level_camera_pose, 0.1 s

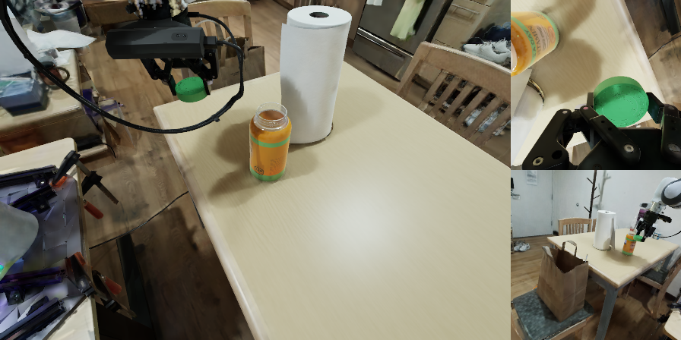R -134 301 470, 6 98 17, -100 5 5, 69. Camera 487, 0 77 64, 100 -1 0
R466575368506598517400505505069

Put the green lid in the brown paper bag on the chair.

R462572376506599515400506500029
